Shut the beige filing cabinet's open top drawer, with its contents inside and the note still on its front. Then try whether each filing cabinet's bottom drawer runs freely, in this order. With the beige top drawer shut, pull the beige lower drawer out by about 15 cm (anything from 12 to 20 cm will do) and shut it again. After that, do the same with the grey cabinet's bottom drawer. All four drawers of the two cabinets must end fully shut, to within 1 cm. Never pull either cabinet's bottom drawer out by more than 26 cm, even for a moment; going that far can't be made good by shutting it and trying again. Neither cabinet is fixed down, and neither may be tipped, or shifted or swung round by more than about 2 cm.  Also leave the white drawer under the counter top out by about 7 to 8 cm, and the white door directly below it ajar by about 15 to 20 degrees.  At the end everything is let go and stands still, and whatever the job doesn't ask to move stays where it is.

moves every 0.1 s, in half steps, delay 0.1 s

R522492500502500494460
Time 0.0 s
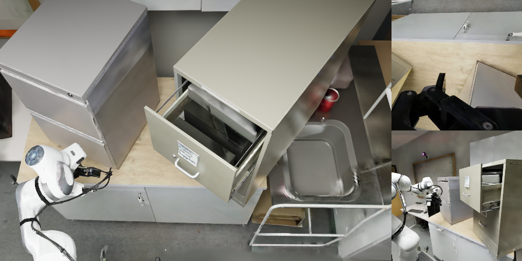C562 R393853387524595519403523510088e413785260

R542484501502500489460
R570472502505500482460
R593462501505500477460
R602456497505498474460
R607454493506498473460
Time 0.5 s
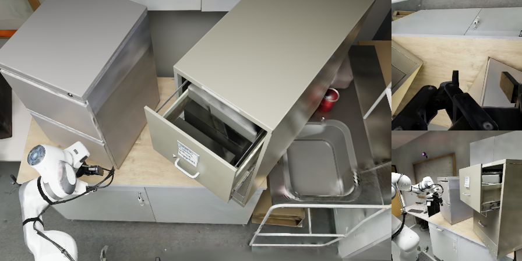C562 R403849389532592522405530512048e413786259

R607454489506498473460
R606456488504498472461
R606456488504496472471
R605456489504496472480
R605456489504496472489
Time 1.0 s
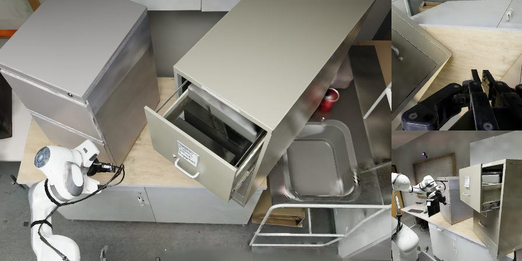C562 R419843390544586525410542513007e412787255

R604456491507496471500
R603456493507496471500
R600456496507496471500
R599456495506496473500
R600456493506494473500
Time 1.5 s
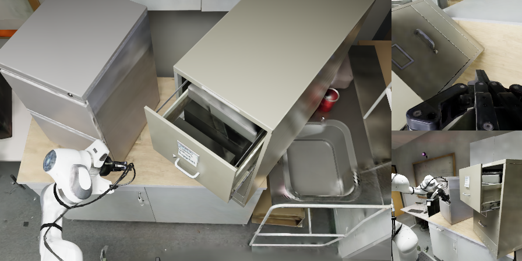C562 R437836389558577527419556515000e411788251

R600456493506494473500
R601456492506494473500
R598454489506494473500
R590456489506494473500
R569466490504496479500
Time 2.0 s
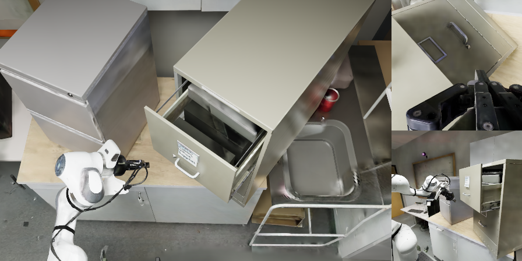C562 R455828389569566530428567517000e409789249

R557470489503496481500
R550474489502496482500
R548474493503494485500
R543476492501494487500
R539478492501496487500
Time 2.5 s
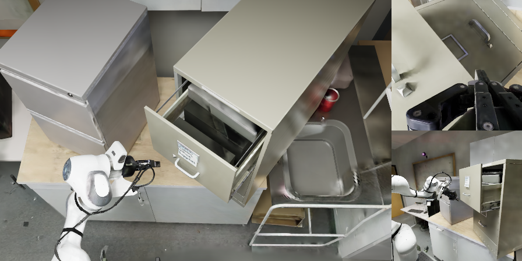C562 R464824388574559532434573519000e408790247

R532480492500496488500
R528482494500496488500
R526484493501496491500
R526484493501496491500
R526484493501496491500
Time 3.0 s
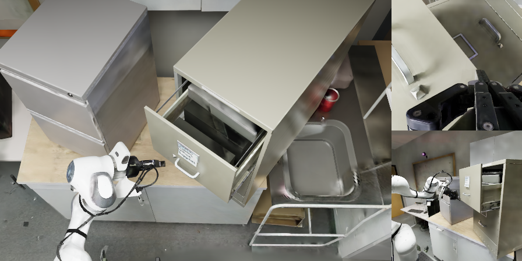C562 R469822387577555532437575520000e407790247

R520486494500496493500
R515488495500496493500
R510490495499496494500
R509490497499496494500
R508490495499496494500
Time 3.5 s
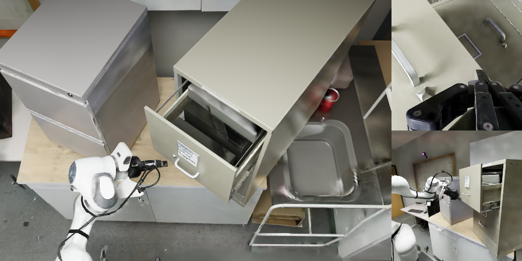C562 R471821387578554533438576520000e407791247

R508490495499496494500
R508492495
R505496496
R504498498
hold
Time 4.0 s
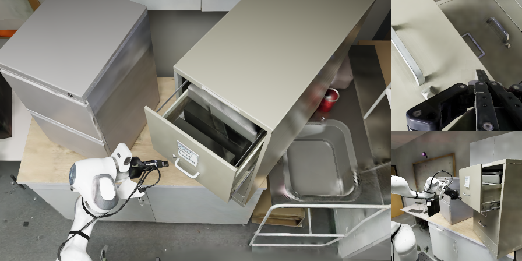C562 R472820386578552534440578519000e407791246

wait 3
R507500512
R515500521
R518500524
R517502525
R514500526
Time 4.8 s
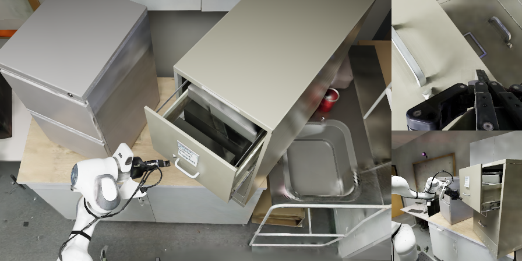C562 R474821387578552534440578518000e406791246

R511496526
R510494528
R512492529
R514494530
R516492534
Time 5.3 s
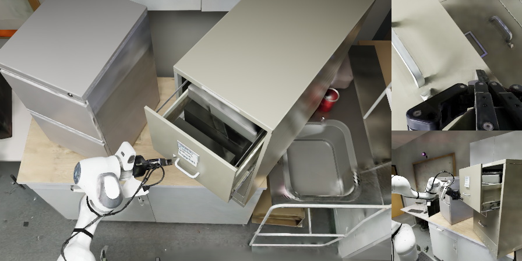C562 R475821389578552534440578518000e407790249

R526492545
R533492555
R548492574
R560494591
R573494607
R582494620
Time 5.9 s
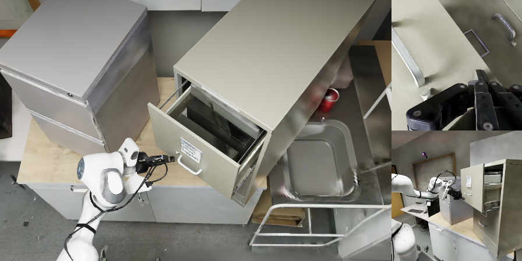C562 R479821394578552533440578517000e409788254

R573494607
R576494611
R576494611
R564494596
R563494594
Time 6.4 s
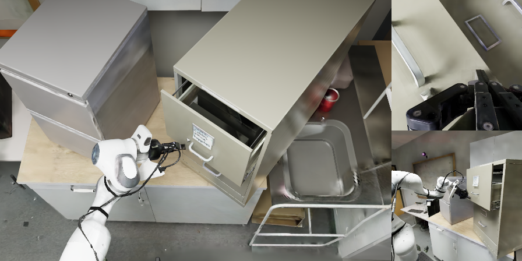C562 R487821405578553533440578517000e413784266

R563494594
R559494589
R556494586
R553494580
R548494574
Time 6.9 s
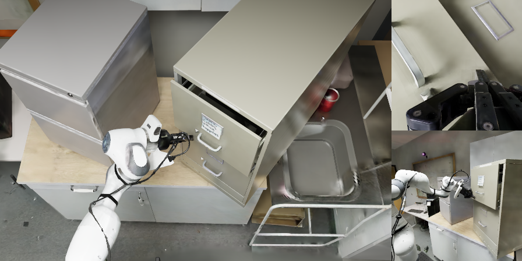C562 R495821415578553533440578517000e418783277

R542494568
R537494560
R533494555
R532494554
R531494551
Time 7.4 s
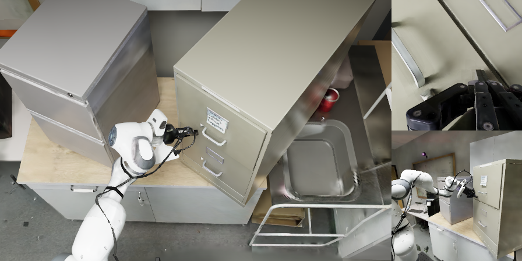C562 R499821420578553533440578518000e420783283

R529494550
R529494550
R529494550
R528494549
R528494549
R528494549
R528494549
R528494549
R528494549
R528494549
R528494549
R514500530500498496500
R500506512495498492500
R486520489490496489500
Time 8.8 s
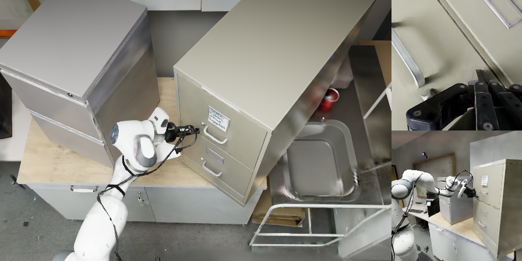C562 R500821421579553533440578518000e421783284

R471534467487498487500
R457546446483498486500
R454538449488500490500
R462548444489502488540
R472560444487504487540
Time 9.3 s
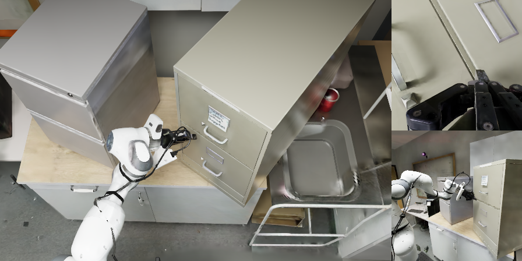C562 R496828416581549531447584507004e419783281

R479578444486504484540
R483564456490506489532
R491568463492506490524
R497568467493506488515
R503578469491506485507
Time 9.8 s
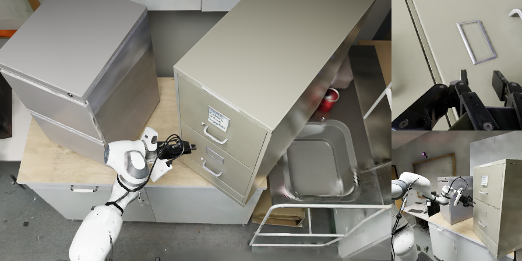C562 R495840410584546528452588498042e417783278

R502564475493506488500
R504570479493506488500
R508572481493506488500
R510582480493506486500
R507568485496506488500
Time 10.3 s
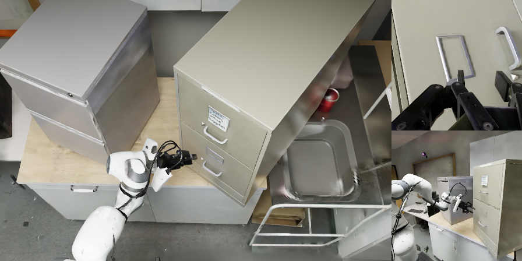C562 R496856404587542525460591490045e418783281

R507570485494504487500
R509572487493504486500
R510580485491504485500
R508564488496504488500
R520564499494504487500
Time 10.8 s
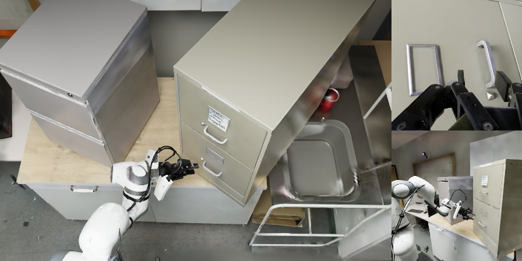C562 R498871400590538523466592481045e421784287

R534562506492504483500
R544564509490504482500
R535552513495504485500
R537534524499504490500
R540512533501504491500
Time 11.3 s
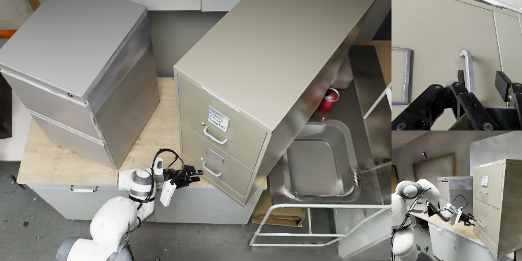C562 R504882399592533520473592473045e425785295

R543500537504504491500
R542498534503504492500
R537500531503504492500
R531500530504504493500
R528500527503502495500
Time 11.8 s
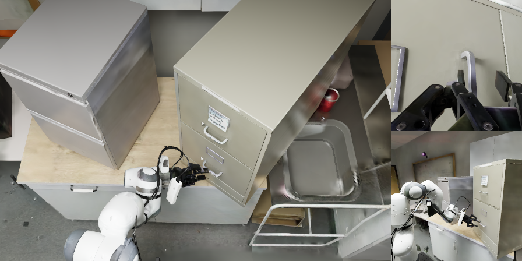C562 R510883402593531519475593471045e429787300

R524498525503502495500
R524498525503502495500
R522498524502502494500
R518498524503502495500
R513498520503504495500
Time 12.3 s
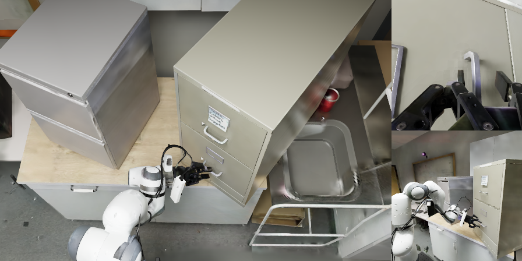C562 R514884404594530519477593470045e431788303

R510496518503504495500
R506494516503504495500
R505494515
R505492515
R501494513
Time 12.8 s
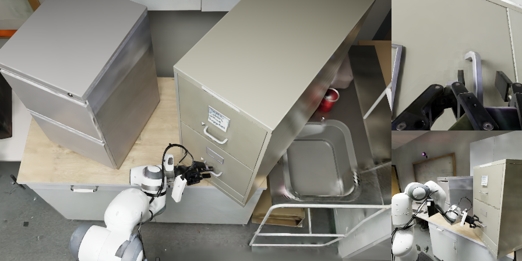C562 R515884405594529519478593471045e432788305

R497498512
R495500508
R495500504
hold
hold
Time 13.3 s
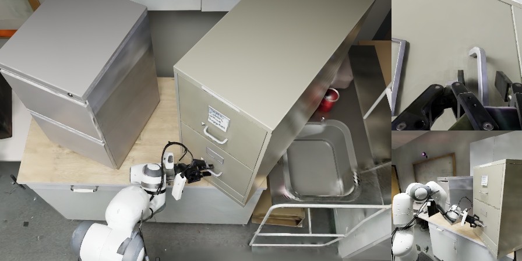C562 R515884406595527518479593471045e432789306

hold
hold
hold
hold
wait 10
R499500497499500502460
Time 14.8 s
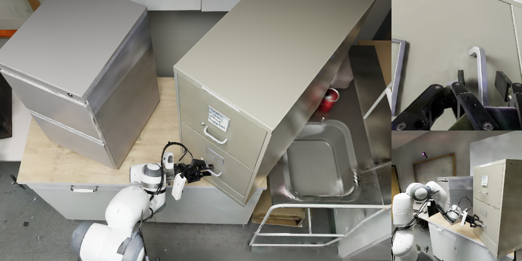C562 R515884406595527518479594472045e432789306

R499500497499500502460
R499500497499500502460
R498502499499500502468
R498502499499500502477
R500500500499498502486
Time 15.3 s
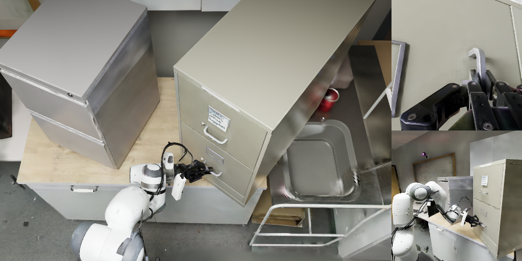C562 R515884406594527518478593472012e432789306

R499498502500498500489
R499498502500498500489
R499498502500498500489
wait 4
R488498485
R475498469
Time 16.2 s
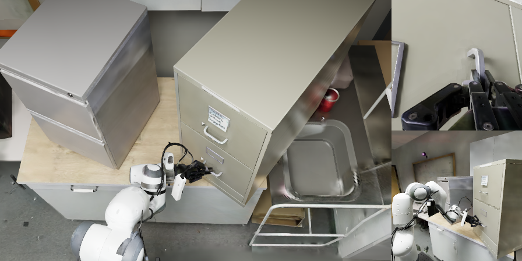C562 R515884406594528518478593472012e432789305

R457498446
R439498425
R441498426
R433498416
R429498411
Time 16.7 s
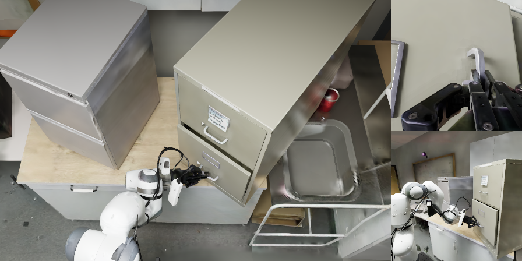C562 R510884400594528520478593471012e429787300

R433498416
R429498411
R429498411
R432496413
R445496431501506498490
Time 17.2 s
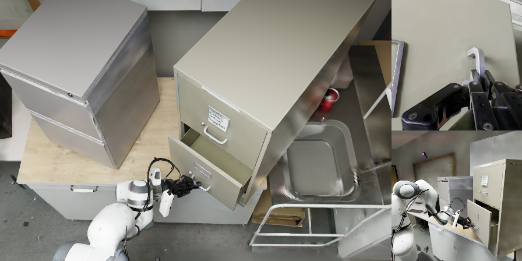C562 R501884387593529521478593471012e422784289

R451496440502506497490
R457496446502506497490
R462496452502504497490
R464496456502504497490
R467496459502504497490
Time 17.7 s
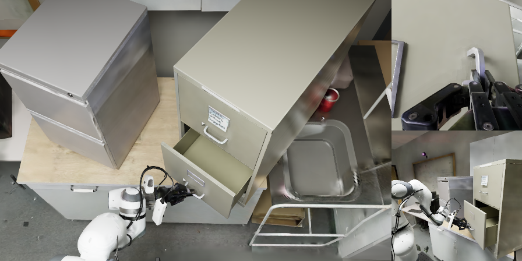C562 R495884380593529520477593471012e418783282

R471496464502506497490
R472496465502506497490
R473496468502506497490
R473496468502506497490
R477496473502504497490
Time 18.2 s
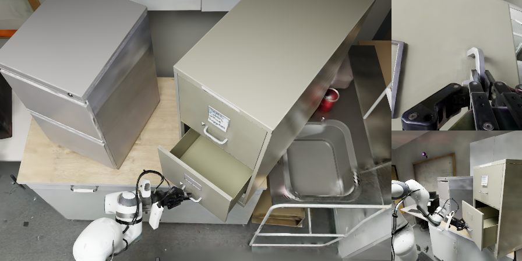C562 R492884377593530520477593471012e416783278

R481496478500504496490
R483496482500504496490
R486496484500504496490
R487496487500506496490
R487496487500506496490
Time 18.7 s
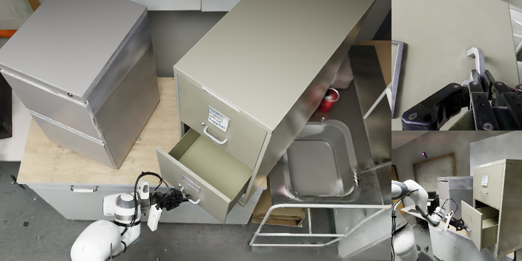C562 R491884375593530520477593471012e416783277

R487496487500506496490
R489496488500504496490
R489496488500504496490
R507496512500504496490
R525496535500504496490
R543496559500504496490
R543496559500504496490
R560496580500504496490
R574496598
R586496613
R576496599
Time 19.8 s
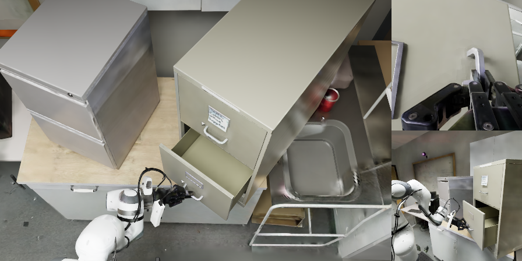C562 R496884381594530519476593471012e419783283

R580496604
R584496609
R578496601
R578496603
R578496603
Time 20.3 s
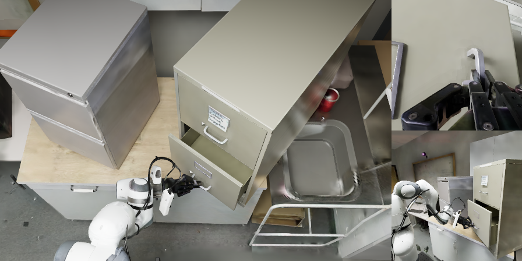C562 R505884392594529518476593472012e425785294

R576496599
R572496595
R568498587
R560498580
R556498572
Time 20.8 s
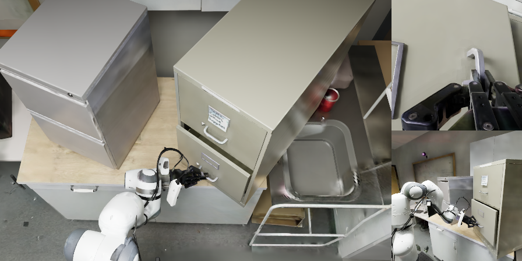C562 R511884401594529518476593472012e429787301

R550498566
R548498562
R545498560
R544498557
R542498556
